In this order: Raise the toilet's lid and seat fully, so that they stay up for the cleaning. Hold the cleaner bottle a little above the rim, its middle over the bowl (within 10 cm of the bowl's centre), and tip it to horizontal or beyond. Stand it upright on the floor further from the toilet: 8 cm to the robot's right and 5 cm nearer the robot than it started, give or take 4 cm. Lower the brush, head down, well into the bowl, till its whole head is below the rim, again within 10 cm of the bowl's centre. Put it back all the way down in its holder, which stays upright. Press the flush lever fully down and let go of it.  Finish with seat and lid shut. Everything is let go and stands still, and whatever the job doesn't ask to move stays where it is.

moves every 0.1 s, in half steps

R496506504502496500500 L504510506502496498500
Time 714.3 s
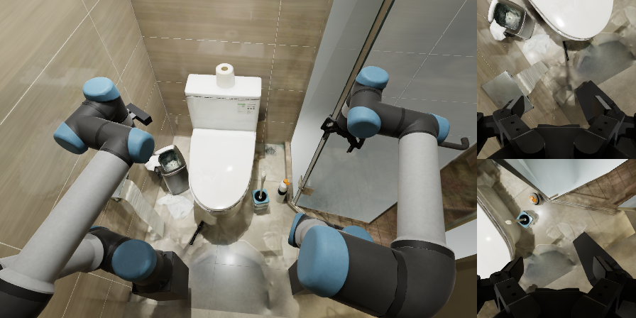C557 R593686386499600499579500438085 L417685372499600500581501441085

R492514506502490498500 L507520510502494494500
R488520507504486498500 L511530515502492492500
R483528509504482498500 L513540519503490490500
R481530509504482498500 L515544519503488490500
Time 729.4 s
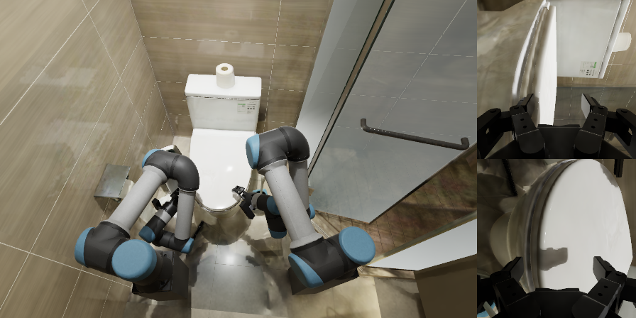C557 R502803389441567545447426542085 L438795397552505585503400504060

R498506504
R498504506
R498504508
R496502508
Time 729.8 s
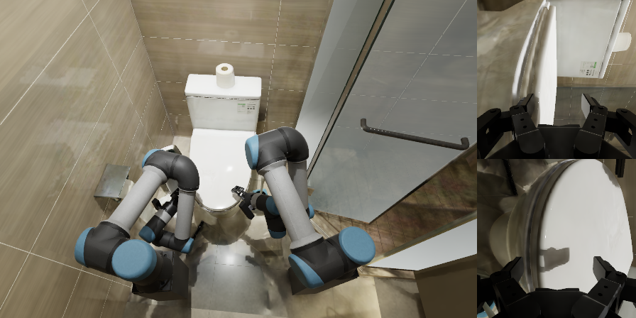C557 R502803389441567546447426541085 L438795397552505585503400504060

R496502508
R498500508
R496498508
R495498510
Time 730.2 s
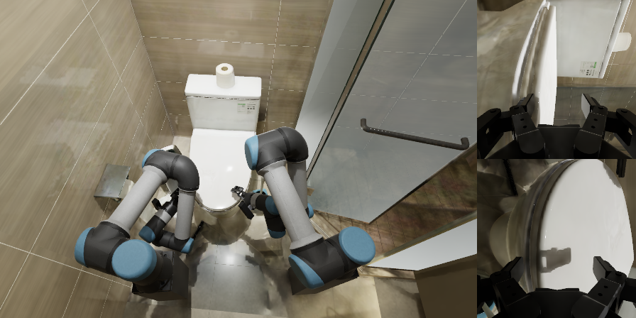C557 R501804390442567545447426541085 L438795397552505585503400504060

R495496510
R495496512
R495496512
R493496512
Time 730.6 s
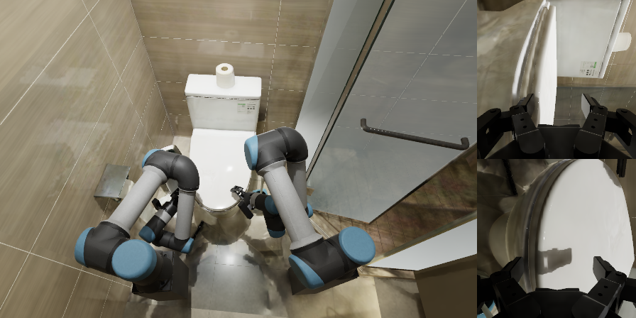C557 R501804390442567545447426541085 L438795397552505585503400504060

R493494512
R493494512
R495494512
R495494512
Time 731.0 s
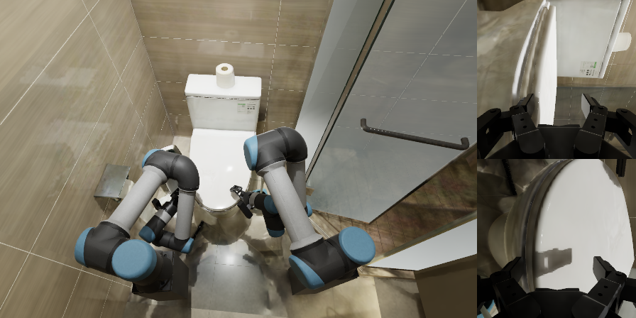C557 R500804391442567545447426541085 L438795397552505585503400504060

R495494512
R495494512
R493494512
R493494512
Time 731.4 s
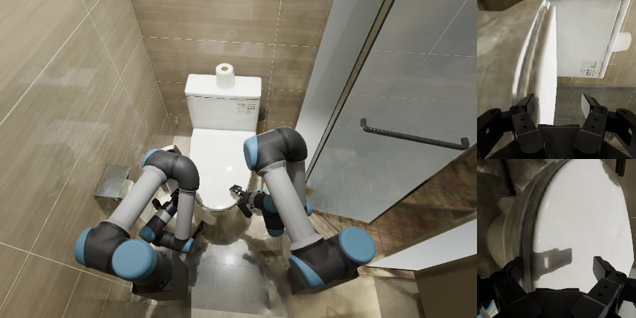C557 R500804391442568545447426541085 L438795397552505585503400504060

R493494512
R493494512
R500500500500500500500
R500500500
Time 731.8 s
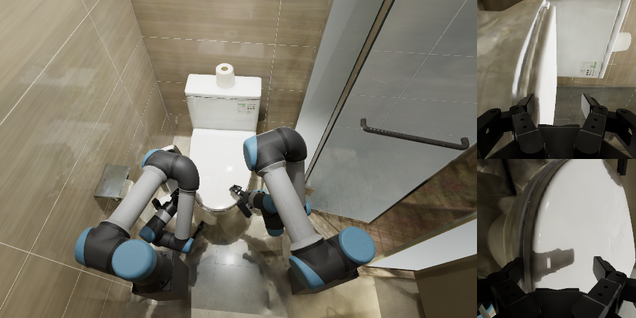C557 R499805391442568545446427542085 L438795397552505585503400504060

R502500500
hold
R498498504
R496498506
R496488508
R496476508
R496462508
R498450508
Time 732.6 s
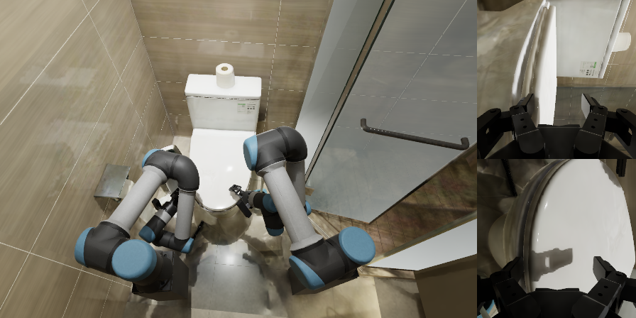C557 R499803391442568544446427542085 L438795397552505585503400504060

R498442508
R497436510
R497436512
R497436512
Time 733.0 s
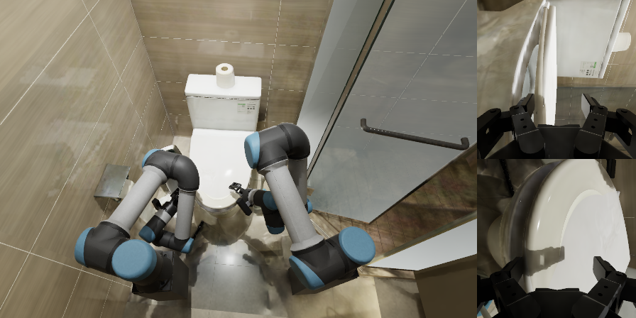C557 R499798391442569544446427543085 L438795397552505585503400504060

R497450512
R497462510
R497472510
R497480510
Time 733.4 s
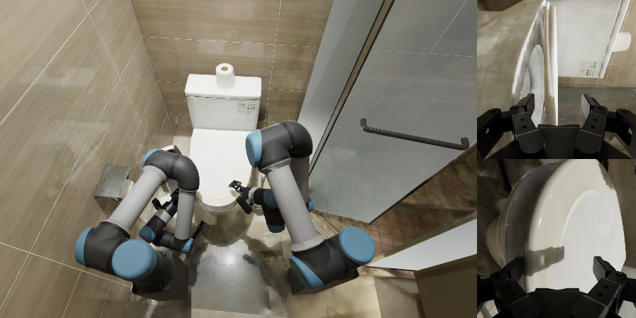C557 R499794392442569544446428543085 L438795397552505585503400504060

R497484510
R497486510
R497486510
R497486510
R497486510 L512504507498500498500
R497486510 L521506511498500496500
R497486510 L523506513
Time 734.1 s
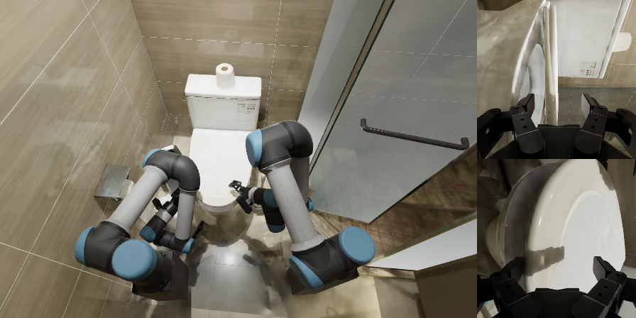C557 R499794392442569544446428543085 L439796397552505585502400505060

R497486510 L529508516498500494500
R497486510 L533510518498500494500
R497488510 L531510516
R497488510 L533512518498500494500
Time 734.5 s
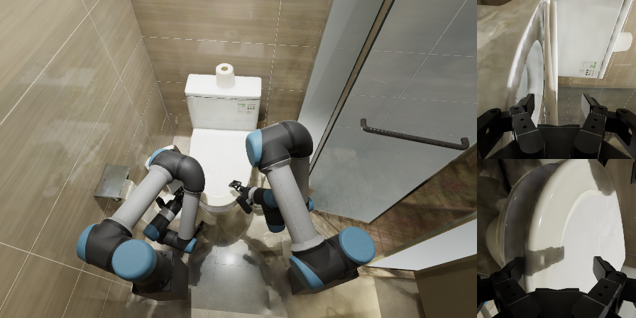C557 R499794392442569544446428543085 L443796400552504586500400505060

R497488510 L535514518498500494500
R497488510 L531514514
R497488510 L523506511496500496488
R497488510 L516498507494500498488
